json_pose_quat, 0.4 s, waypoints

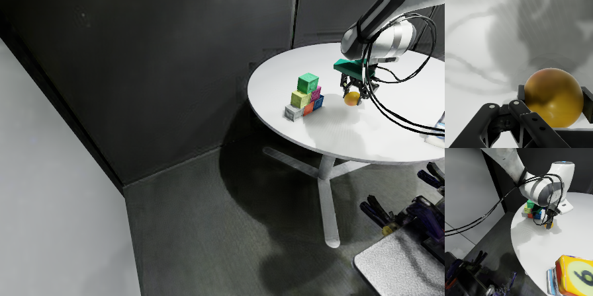R 648 -213 49, 3 0 -100, 99 11 3, 60. Camera 134 551 614, 67 -23 -70, -43 -90 -11
{"arm": {"position": [0.648, -0.213, 0.049], "rotation": [0.010, 0.667, 0.745, 0.010], "gripper": 0.060}}

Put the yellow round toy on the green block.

{"arm": {"position": [0.668, -0.159, 0.193], "rotation": [0.001, 0.668, 0.744, 0.000], "gripper": 0.020}}
